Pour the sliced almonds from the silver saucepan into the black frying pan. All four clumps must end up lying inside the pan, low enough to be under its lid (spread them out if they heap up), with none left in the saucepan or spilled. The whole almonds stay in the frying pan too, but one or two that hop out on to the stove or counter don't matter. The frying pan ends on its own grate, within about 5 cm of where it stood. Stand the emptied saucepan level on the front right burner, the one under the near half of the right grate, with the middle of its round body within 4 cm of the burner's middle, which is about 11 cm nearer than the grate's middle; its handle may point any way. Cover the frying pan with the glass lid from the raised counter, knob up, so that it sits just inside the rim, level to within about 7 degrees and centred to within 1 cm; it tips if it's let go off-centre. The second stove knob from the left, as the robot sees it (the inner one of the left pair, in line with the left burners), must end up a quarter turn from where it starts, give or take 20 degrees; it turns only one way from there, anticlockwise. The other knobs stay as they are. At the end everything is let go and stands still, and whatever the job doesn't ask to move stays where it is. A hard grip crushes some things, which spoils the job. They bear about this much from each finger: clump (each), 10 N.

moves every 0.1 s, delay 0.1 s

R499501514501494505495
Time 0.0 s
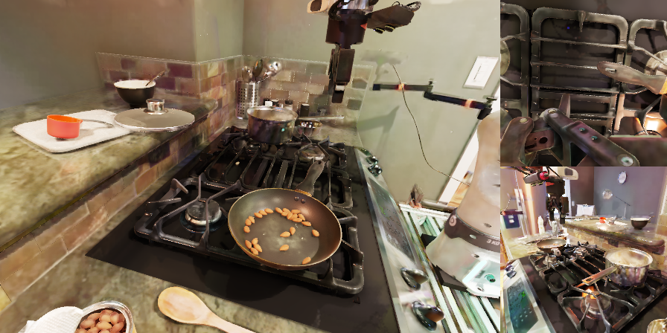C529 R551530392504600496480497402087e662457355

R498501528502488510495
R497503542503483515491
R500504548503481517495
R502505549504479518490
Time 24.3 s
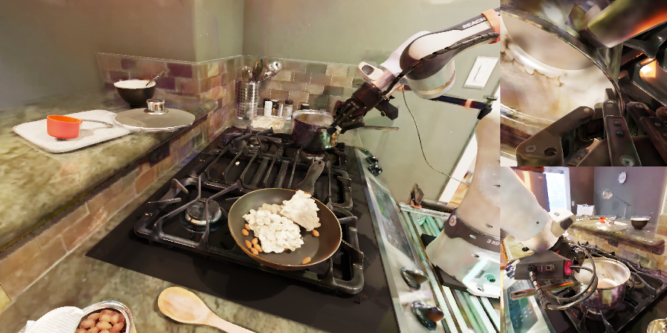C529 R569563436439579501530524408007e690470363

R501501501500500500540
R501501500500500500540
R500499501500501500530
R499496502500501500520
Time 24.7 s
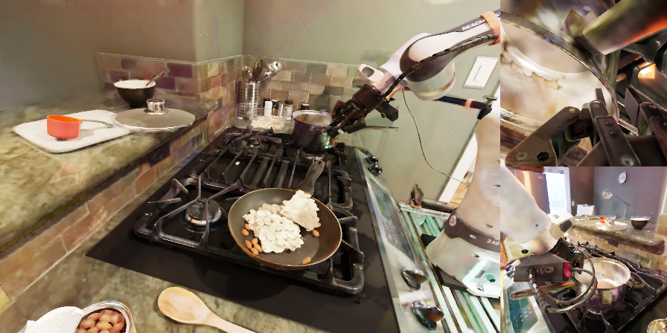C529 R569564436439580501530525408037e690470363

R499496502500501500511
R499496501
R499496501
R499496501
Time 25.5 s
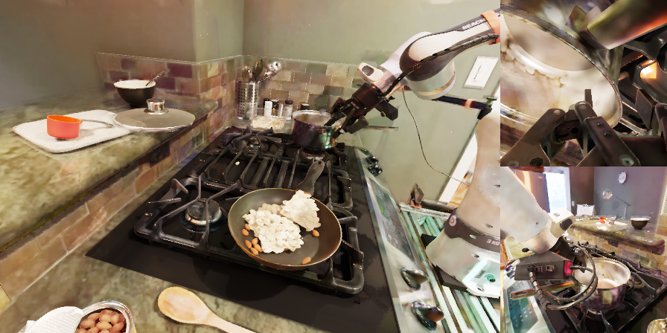C529 R569563436439579502530525408048e690470363

hold
R496480492
R492460484499499498500
R483451467500496493500
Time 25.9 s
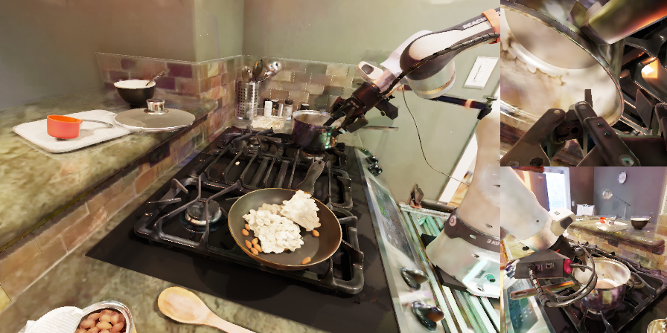C529 R567559435440580502529525408048e690469361

R478450455501493488500
R478463452502493486460
R480475455502493486460
R482484460501494487460
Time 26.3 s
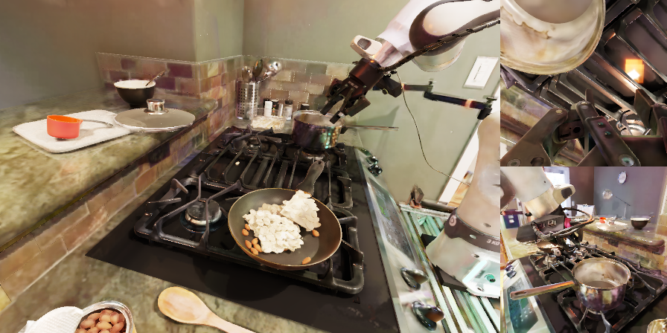C529 R559546421449586500538523410035e689469355

R489491473500496491469
R486494473500496491479
R484496470500496490489
R480496464501495489500
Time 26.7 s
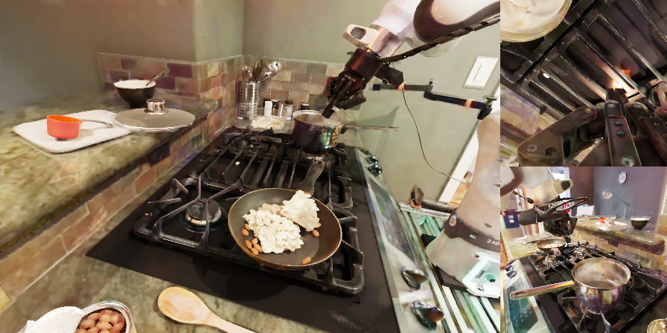C529 R555543412457590499543520412004e686467354

R483497472501496491500
R482498472501496491500
R482500470500496491496
R479500464500495490514
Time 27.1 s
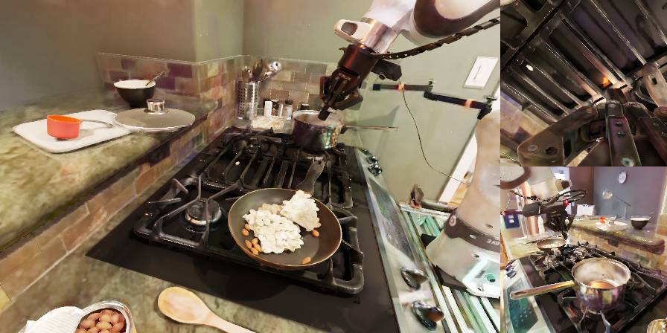C529 R549542402464593500548518414003e681464356

R483500472500496491500
R481501471500496491500
R480502469500496490492
R477503463500495490486
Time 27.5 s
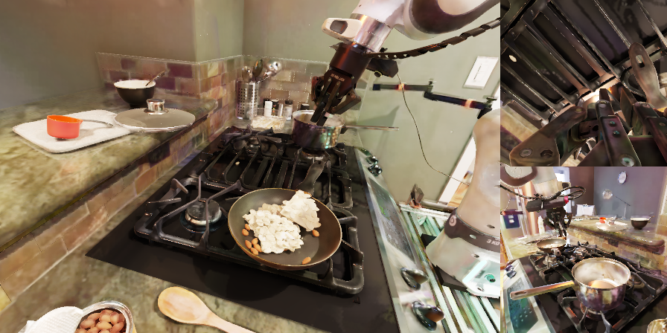C529 R543542393471596500552516416016e675461357

R482502471499496492488
R481504470499496491500
R480506468499496490500
R477507462499496489500
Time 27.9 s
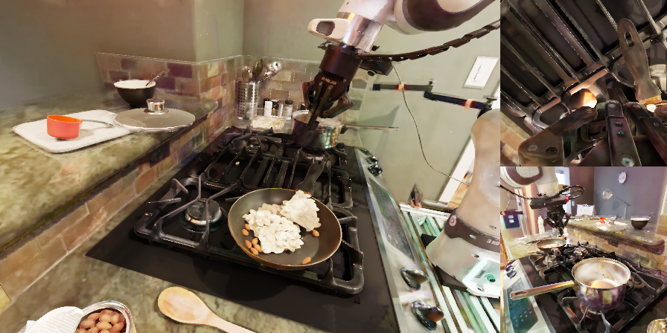C529 R538544384478598500557513419004e667458358

R481506469499497491500
R480509468499497491496
R480511467499496490514
R478513463499496488500
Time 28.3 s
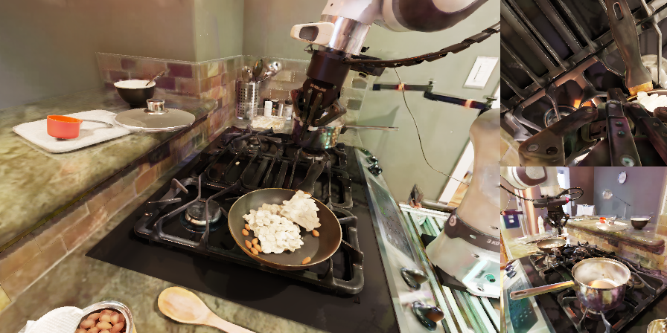C529 R532547374486599501561509421002e658456359

R482510470498497490500
R481515471498497491492
R481519470498497492486
R482522468498497492488
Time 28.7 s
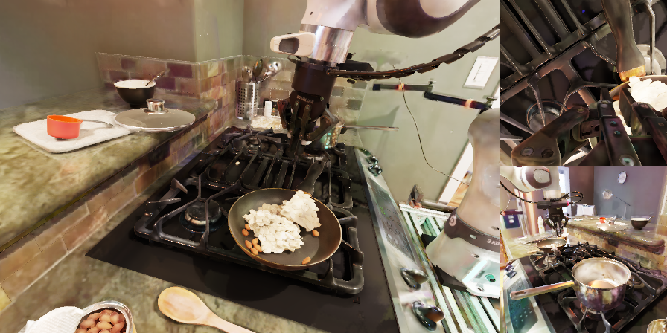C529 R527551365494600502564505423005e647454359

R485518472498498493500
R488519479498499495500
R491518485498500496500
R493517489498501498500
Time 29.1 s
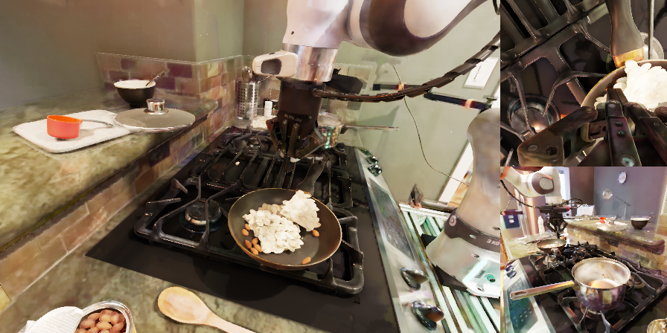C529 R523558359500600502566502425004e638454359

R493515490
R493513490
R494511491
R495510492
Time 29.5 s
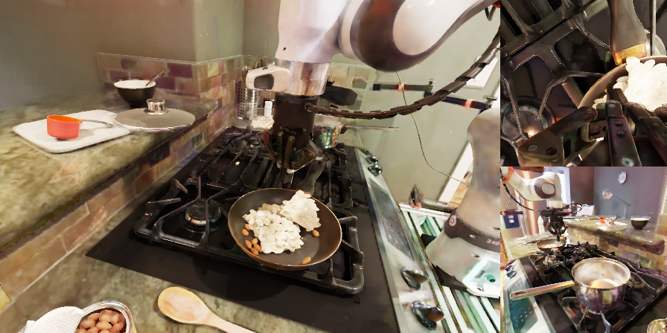C529 R522562357501600502566501425004e634455359

R495509492
R496510493
R496510493
R497507494
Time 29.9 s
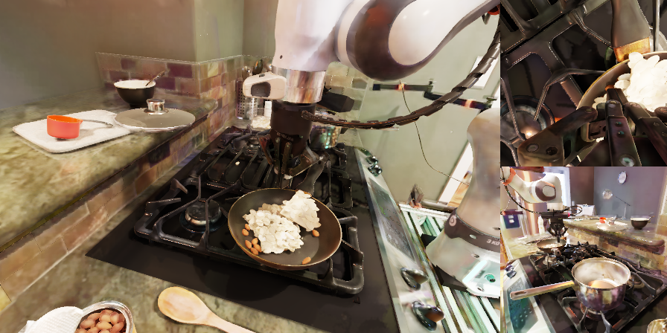C529 R521565356501600502566501425004e632455358

R498505495
R499502495
R499501495
R499501495
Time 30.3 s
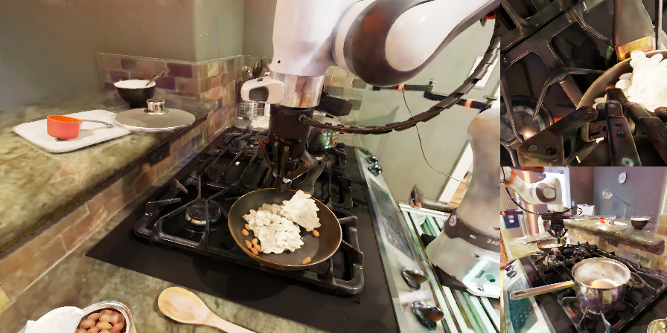C529 R521566356501600502566501425004e631455358

R499501496
R500501496
R501501498
hold
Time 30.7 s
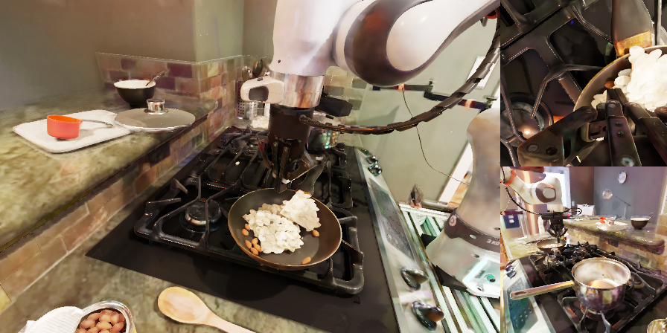C529 R520566355500600501565501424004e631455358

hold
hold
hold
hold
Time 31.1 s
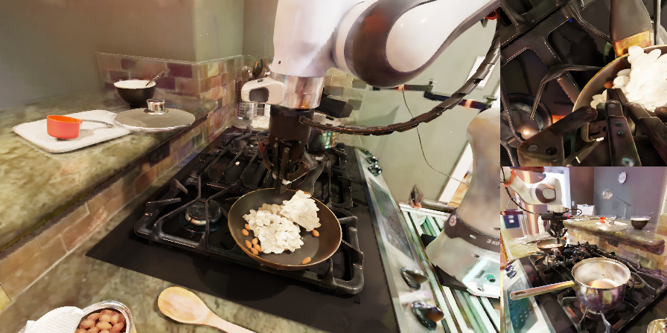C529 R520566355500600500565500424004e631455358

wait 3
R501504500
R502509500
R503513501
R503516501
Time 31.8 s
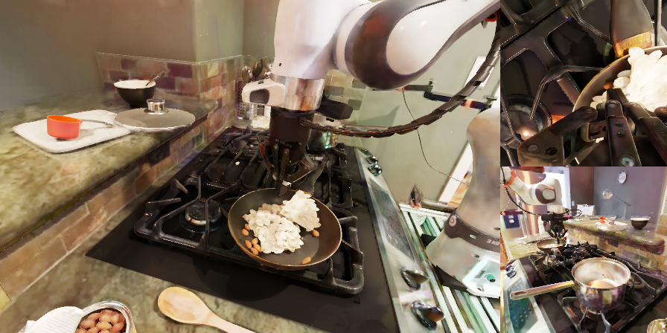C529 R521568355500600500565500424004e631455359

R502513501
R500509500
R504505499500504499496
R508503498500510499514
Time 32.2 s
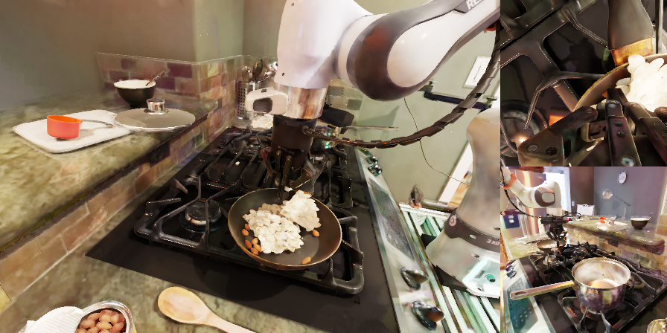C529 R522570355500600500565500424003e631455359

R511503496500517500500
R514502494500522500500
R514500491500525500492
R513499489500526500486
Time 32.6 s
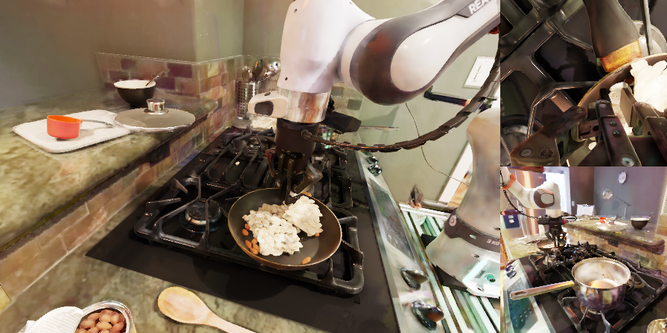C529 R525572354501600500549499413015e633455358

R510499488501527501489
R507499488501527501500
R505500487501527500500
R503501487501527500500
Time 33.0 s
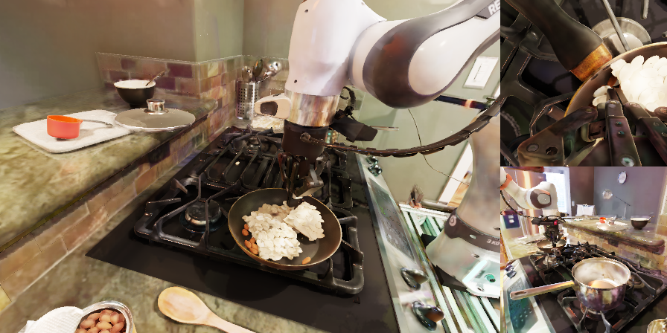C529 R527572350500600499525499403004e634455358

R500501487501527500500
R499502487501528500496
R496502487501528500514
R494503487501527500500
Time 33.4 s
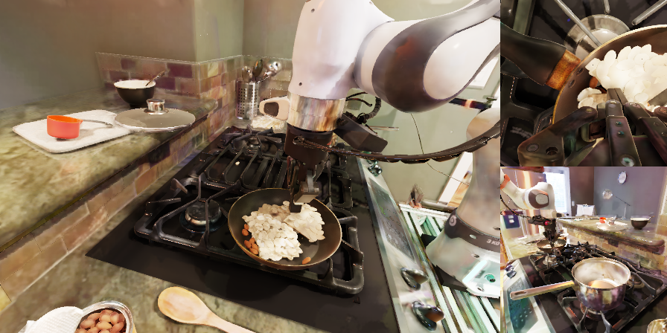C529 R527572346500600500498500400002e635455357

R494498492501519500500
R494493496500511500492
R493484501501506501486
R492475504501503502488
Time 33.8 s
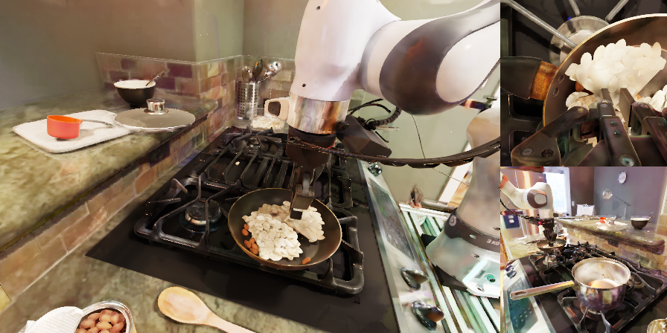C529 R526571343499600500484499401005e635454356

R490465508501501502500
R489457511502500502500
R485451517502499501500
R481449522502498501500
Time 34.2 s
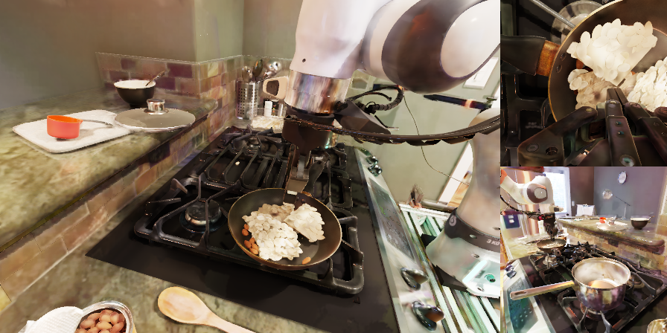C529 R522561345493600500483498401004e638454357

R486463520
R493478515
R499492509502499497496
R502497506502499497514
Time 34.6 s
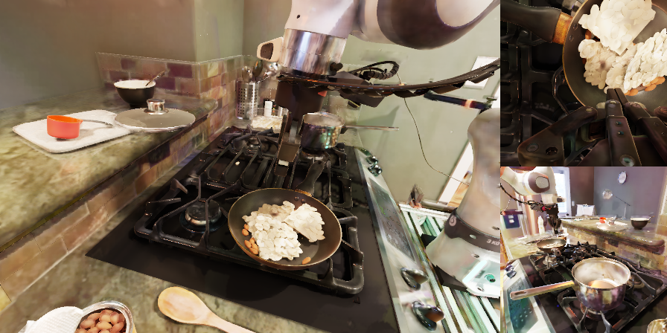C529 R518552348490600499483498401003e640454357

R502498505502499497500
R502498505502499497500
R501498505502499497492
R500499504502499498486
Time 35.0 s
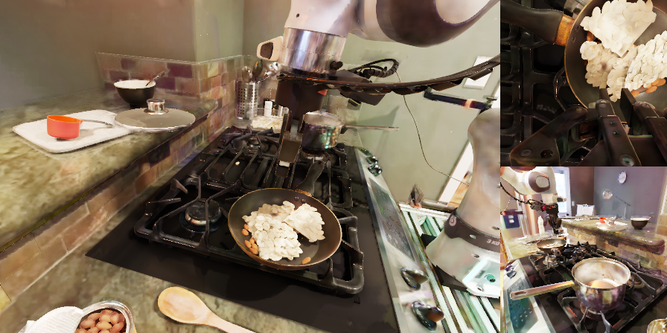C529 R519552349492600500484498401015e639454357

R498500503502499499489
R498501502
R498502501
R499502500
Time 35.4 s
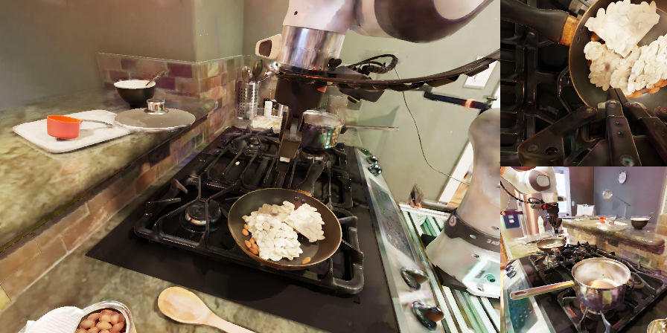C529 R518552349493600501485500401004e639454357

hold
hold
hold
hold
R494478505500501501540
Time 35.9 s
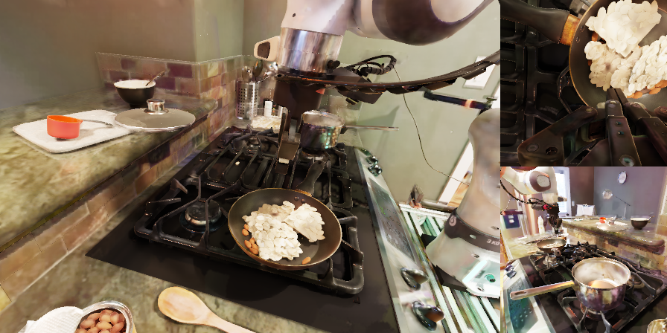C529 R518552349493600501485500401004e638454357

R489457509500501502540
R476446519500500506540
R467443528501499509532
R465455532501498510527
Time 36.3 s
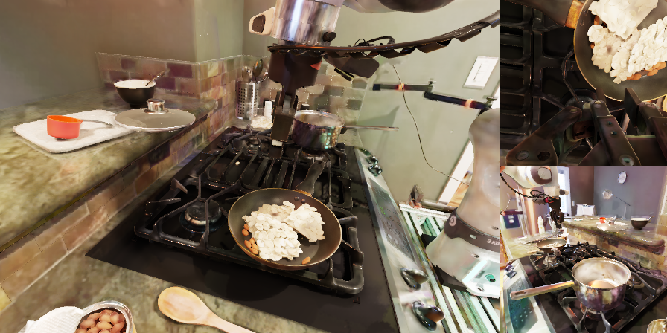C529 R512539354488599502484500401035e638454357

R466468532501498509517
R465478529501498507507
R472488519500498505500
R468492519500498506511
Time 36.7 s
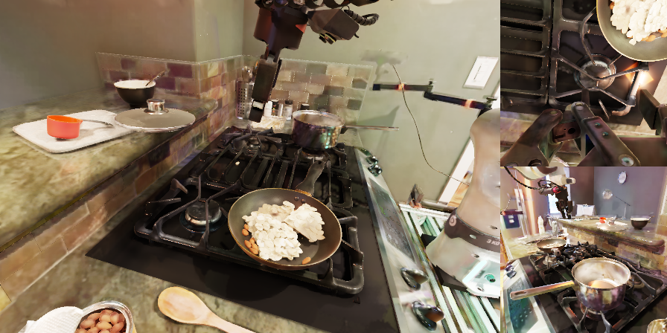C529 R504529363481598503485500401052e636454358

R464492521500497507512
R459490526500497508510
R467492521500498507500
R465493522500498507510
